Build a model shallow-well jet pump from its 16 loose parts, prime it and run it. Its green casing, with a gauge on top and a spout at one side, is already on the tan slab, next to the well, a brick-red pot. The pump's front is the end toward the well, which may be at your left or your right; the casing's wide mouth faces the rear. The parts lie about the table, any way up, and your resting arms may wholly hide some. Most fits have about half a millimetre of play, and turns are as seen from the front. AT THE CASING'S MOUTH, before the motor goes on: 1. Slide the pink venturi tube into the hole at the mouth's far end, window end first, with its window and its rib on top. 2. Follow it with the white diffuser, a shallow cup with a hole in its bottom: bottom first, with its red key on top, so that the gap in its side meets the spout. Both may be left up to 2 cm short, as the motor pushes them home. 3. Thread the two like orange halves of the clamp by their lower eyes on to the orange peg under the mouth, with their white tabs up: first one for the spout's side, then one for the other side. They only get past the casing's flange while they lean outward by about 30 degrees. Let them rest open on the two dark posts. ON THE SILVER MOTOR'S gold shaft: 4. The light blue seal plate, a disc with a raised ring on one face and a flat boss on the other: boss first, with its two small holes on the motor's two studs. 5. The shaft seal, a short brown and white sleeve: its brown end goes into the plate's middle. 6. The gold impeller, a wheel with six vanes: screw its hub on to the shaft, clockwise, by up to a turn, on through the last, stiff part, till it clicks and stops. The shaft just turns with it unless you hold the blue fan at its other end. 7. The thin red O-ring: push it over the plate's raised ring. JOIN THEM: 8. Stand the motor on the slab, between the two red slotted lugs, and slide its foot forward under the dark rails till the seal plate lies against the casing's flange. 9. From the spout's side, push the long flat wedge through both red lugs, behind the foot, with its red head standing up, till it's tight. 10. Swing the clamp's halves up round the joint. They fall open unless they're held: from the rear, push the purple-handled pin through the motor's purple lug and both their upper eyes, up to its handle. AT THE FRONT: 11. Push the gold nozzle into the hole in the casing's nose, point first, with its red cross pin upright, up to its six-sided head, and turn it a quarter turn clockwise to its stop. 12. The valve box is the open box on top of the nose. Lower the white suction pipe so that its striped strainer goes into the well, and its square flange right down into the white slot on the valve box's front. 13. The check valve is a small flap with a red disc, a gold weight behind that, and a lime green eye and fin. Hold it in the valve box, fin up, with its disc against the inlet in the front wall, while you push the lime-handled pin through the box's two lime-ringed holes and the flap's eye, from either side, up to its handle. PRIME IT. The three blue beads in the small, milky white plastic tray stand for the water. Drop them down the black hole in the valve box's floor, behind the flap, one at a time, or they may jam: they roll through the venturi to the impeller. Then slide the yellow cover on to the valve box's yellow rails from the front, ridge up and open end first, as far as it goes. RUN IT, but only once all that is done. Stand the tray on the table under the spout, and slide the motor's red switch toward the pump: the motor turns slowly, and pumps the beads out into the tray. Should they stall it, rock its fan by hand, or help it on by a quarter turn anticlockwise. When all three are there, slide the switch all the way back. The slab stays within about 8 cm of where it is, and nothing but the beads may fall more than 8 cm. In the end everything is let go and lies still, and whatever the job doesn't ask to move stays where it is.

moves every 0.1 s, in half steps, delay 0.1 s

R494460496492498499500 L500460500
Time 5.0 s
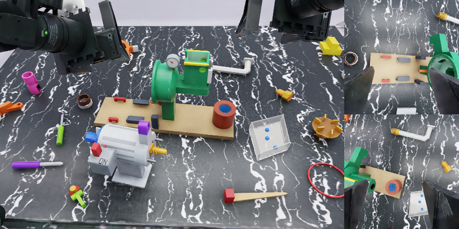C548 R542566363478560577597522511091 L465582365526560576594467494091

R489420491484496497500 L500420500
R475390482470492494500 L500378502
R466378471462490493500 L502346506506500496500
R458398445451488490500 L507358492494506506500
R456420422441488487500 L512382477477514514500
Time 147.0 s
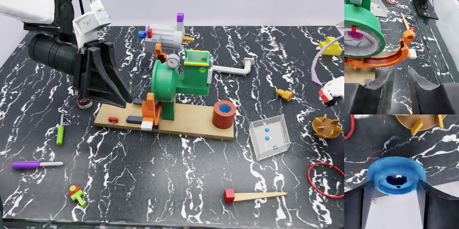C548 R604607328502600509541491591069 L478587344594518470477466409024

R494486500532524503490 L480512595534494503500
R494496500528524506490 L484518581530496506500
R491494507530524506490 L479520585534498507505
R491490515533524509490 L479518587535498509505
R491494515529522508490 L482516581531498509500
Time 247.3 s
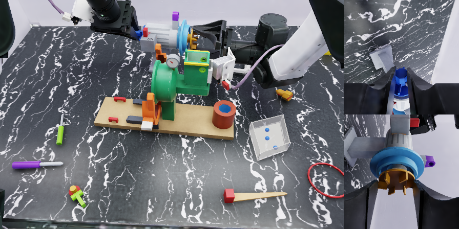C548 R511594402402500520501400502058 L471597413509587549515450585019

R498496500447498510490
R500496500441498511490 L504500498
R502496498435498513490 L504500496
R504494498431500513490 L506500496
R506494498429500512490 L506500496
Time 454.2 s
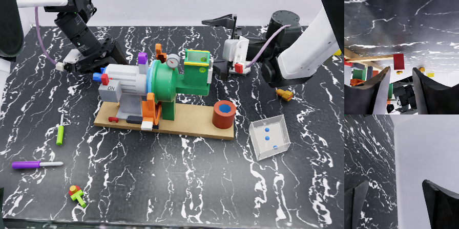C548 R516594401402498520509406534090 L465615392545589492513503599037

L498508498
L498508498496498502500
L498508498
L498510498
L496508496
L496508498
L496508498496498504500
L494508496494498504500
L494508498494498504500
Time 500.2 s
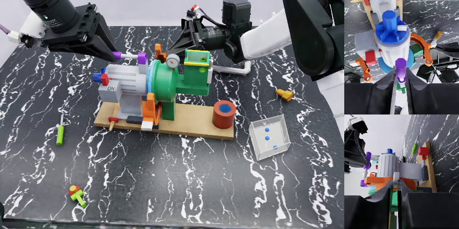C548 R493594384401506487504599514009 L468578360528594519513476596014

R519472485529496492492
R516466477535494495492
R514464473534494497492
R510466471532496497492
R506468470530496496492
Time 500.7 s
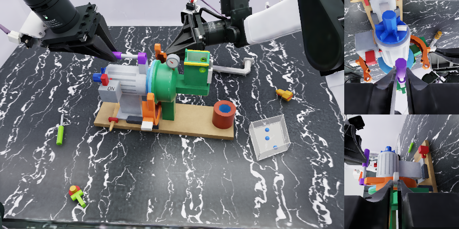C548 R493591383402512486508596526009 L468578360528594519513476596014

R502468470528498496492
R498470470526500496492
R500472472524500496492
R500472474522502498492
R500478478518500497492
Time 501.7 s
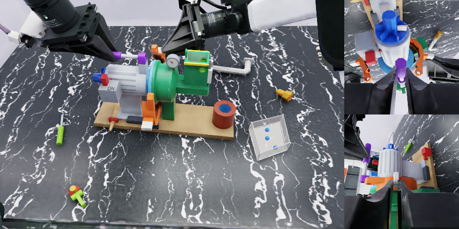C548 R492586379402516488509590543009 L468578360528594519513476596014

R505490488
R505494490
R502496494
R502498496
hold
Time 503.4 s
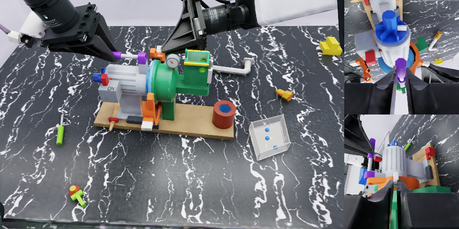C548 R493581374402519491511584554008 L468578360528594519513476596014

R498500496
hold
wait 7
R498500496504500500494
R499498492506500498494
R497496488510500499494
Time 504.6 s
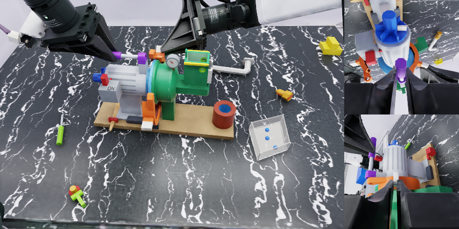C548 R492581373402520492512582556007 L468578360528594519513476596014

R497494486512500499494
R497494486512500499494
R497494486512500499494
R497494488510500499494
R497494486510500499494
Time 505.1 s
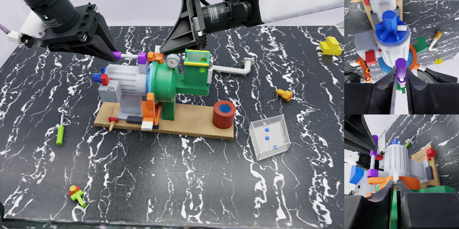C548 R492579371403521494513577562007 L468578360528594519513476596014

R499496490506498498494
R498498494
R498498494
R498498494
R498498494
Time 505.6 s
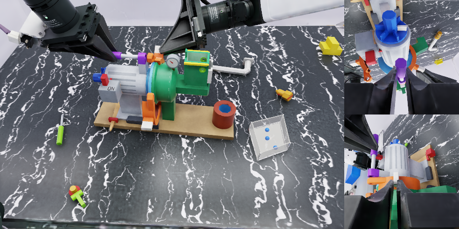C548 R492579370403522495514576564007 L468578360528594519513476596014

R498498494
R498498494
R498498494
R498498496
R498500496
hold
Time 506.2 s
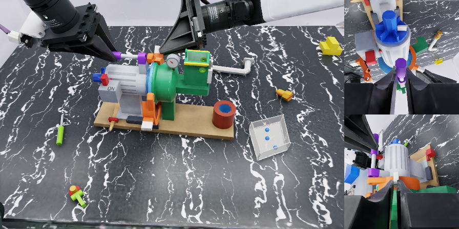C548 R492579370403523495514575565007 L468578360528594519513476596014

hold
L502500500
L504502498
L506502498
L510502497
L514502497
L516502497
L518502497
L518502497
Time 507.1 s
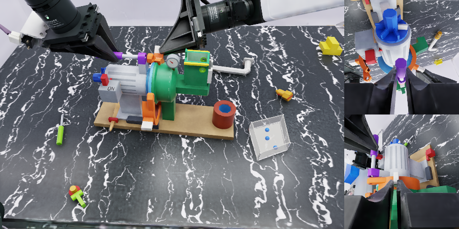C548 R492579370403523495514575565007 L469578360528594519512477596014

L516502497
L514502499
L510502499
L510502499
L510502499
L510502499
L508502499
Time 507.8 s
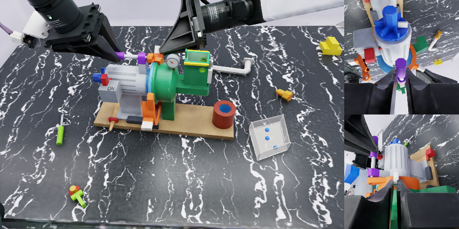C548 R492579370403523495514575565007 L470578359528594519512477596014

L506502500
L504502500
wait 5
L502502500
L502502498
L504502498
L504502498
L504502498
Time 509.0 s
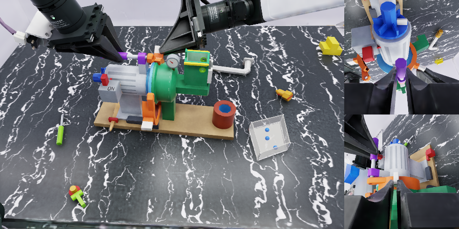C548 R492579370403523495514575565007 L471578359528594520513476596014

L504502498
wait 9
R500500500500500500515
R500500500500500500515
R500500500500500500514
R501502512504506498500
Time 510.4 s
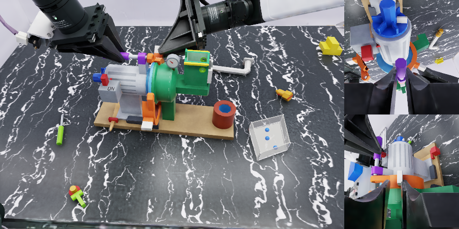C548 R492578368403521491511577563022 L472578359528594520513476596014

R501504514506506498500
R501504514506506498500
R501504514506506498500
R515500517504508498500
R527498518504508498500
R537496519504508498500
R535496517504506498500
R539494515506506498500
R539492517508506499500
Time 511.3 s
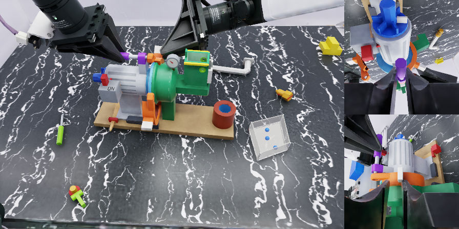C548 R494579368403522490511578562022 L472578359528594520513476596014

R539488519508508499500
R537486517508508499500
R537482517510508499500
R535480517510506499500
R531480516512506499500
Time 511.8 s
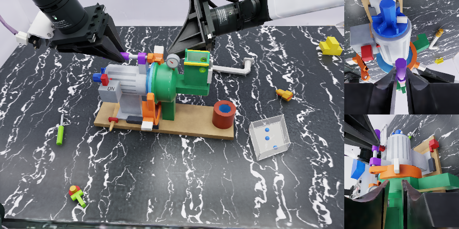C548 R497580368403522490512579560022 L472578359528594520513476596014

R525476516512506499500
R521474518514506501500
R517472519514506501500
R517472519516506501500
R517472519516508501500
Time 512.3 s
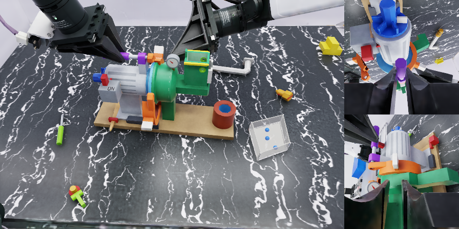C548 R498581368403522489512579560022 L472578359528594520513476596014

R515474519514508501500
R511476513512506501500
R503482508510504499500
R498492506506502498500
R498502506
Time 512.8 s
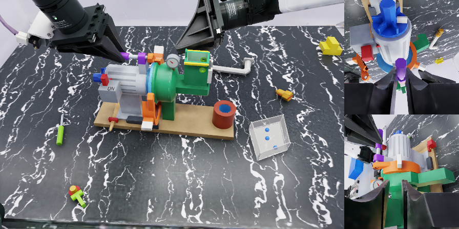C548 R501576370403522493512576564022 L472578359528594519513476596014

R498508504
R498508502
R498508500
R498506500
R498506498
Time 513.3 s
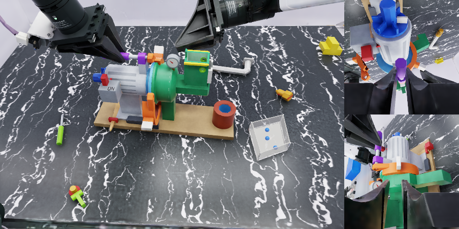C548 R501576370403522494513575565022 L472578359528594519513476596014

R498506498
R498508498
R498508498
R500506498
R493462485506500496500
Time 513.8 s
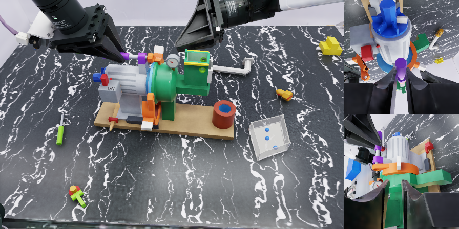C548 R501576370403523494513575565022 L472578359529594519513476596014

R490418471515500493500
R488378455529502488500
R485346439541502487500
R486352429549502484500
R490382429550502480500
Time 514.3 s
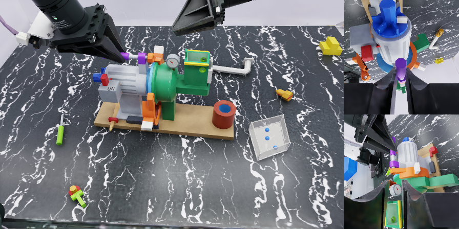C548 R499561366404528498517566573022 L472578359529594519513476596014

R495432435546506476500
R496468444542508473500
R498492450544510473500
R500498452546508474500
R502510452548510474500
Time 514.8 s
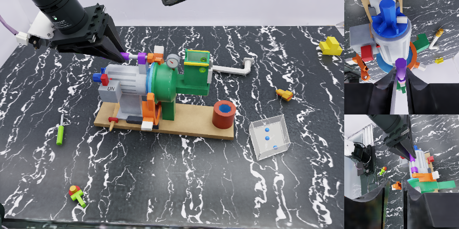C548 R496545354408537509524537590022 L472578359529594519513476596014

R501520456548510474500
R501534460548510474500
R501538468550510474500
R500540474552512476500
R498536480556512478500
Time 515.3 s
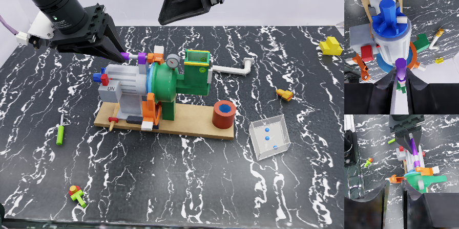C548 R495548341415548523528504596022 L472578359529594519513476596014

R497536484558512480500
R497534486560512483500
R497536490559514485500
R497538492561514485500
R494540494561514485500
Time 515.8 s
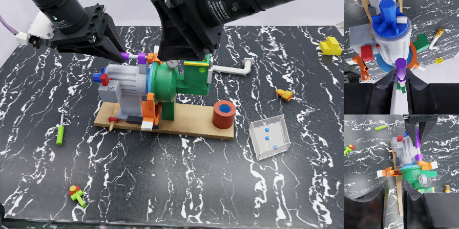C548 R495556333421550536526474593022 L472578359529594519513476596014

R494540496561514487500
R494540498561516487500
R496540498561516489500
R496540500563516491500
R496540500563516491500
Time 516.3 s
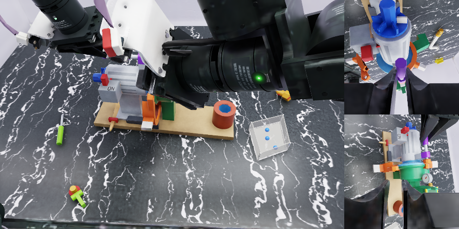C548 R493569326429547552518440578022 L472578359529594519513476596014

R496538502563516493500
R494538502561516493500
R492548503561516493500
R492558503559516491500
R494556506557516492500
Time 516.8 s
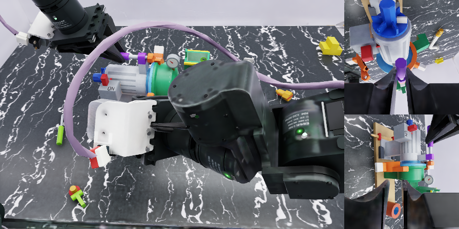C548 R490582322434535566508416553022 L472578359529594519513476596014

R495540510550516498500
R499522510544514503500
R501508512537512509500
R503502512531510510500
R505504510525508508500
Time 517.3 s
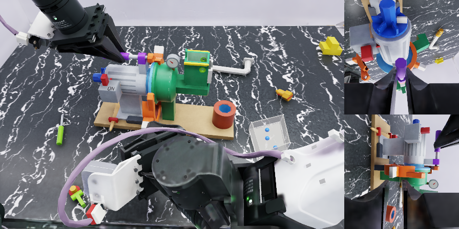C548 R487591324438523575502405531022 L472578359529594519513476596014

R509506507519508508500
R512508505518506505500
R512512503516506505500
R512518503514506503500
R514518501512506503500
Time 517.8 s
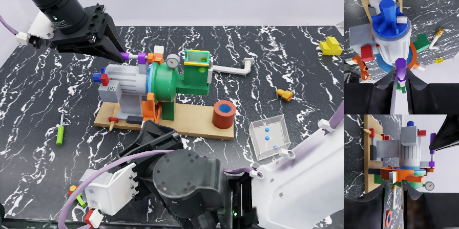C548 R486592325438515577502402520022 L472578359529594519513476596014

R516512499508506503500
R516504497506504504500
R518502497504504506500
R518504497502504506500
R518508497500504504500
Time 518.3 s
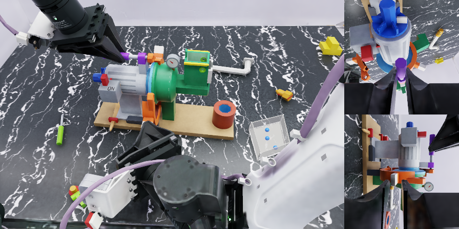C548 R485592326439512578502401517022 L472578359529594519513476596014

R520512498
R516512497
R510508499
R504502500
hold
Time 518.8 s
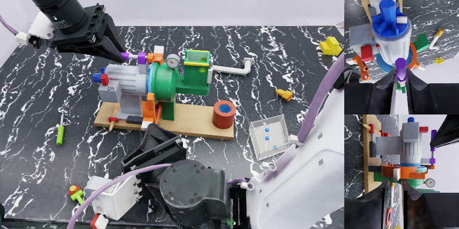C548 R488594325440512579502401516022 L472578359529594519513476596014

hold
hold
hold
R498502506
R497502514500502500500
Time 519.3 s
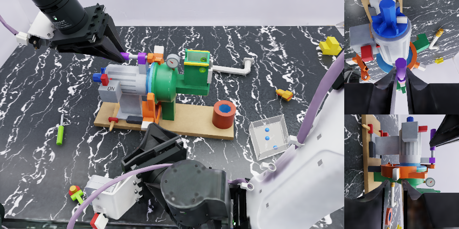C548 R488594325440511579504401517022 L472578359529594519513476596014

R495504518
R488504519
R486500523
R482494525
R476488526
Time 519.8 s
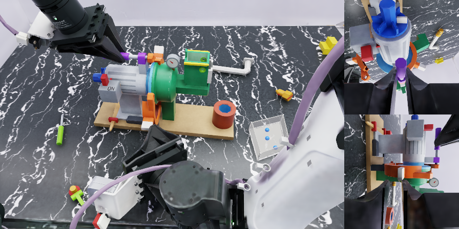C548 R488596327441513580501401517022 L472578359529594519513476596014

R470486524502498506500
R470486524502498506500
R472488524504498506500
R476488522
R480490519
